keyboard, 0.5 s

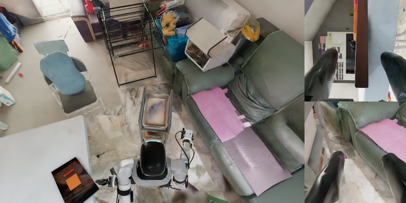R 263 1122 459, 22 35 91, 97 0 -24, 44. L -338 1189 127, -100 0 0, 0 100 -1, 52. Camera 1941, 1 84 53, 100 -1 0

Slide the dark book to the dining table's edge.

L> s2 x1
